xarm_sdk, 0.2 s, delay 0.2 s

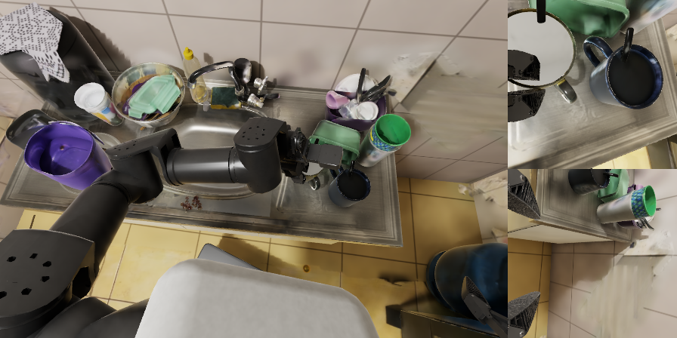R 375 -453 180, 75 30 -59, 38 -92 2, 92. L 459 1 77, 14 -36 -92, -99 -12 -10, 8. Camera 159 22 823, 32 15 -93, 44 -90 0
right.set_servo_cartesian([374.7, -452.8, 180.4, 177.7, -53.8, 24.4])
right.set_gripper_position(850)
left.set_servo_cartesian([458.6, 0.9, 76.7, -173.9, -22.0, -85.1])
left.set_gripper_position(73)

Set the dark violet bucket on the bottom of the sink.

left.set_servo_cartesian([450.8, 18.8, 120.7, -174.3, -21.9, -84.8])
left.set_gripper_position(255)
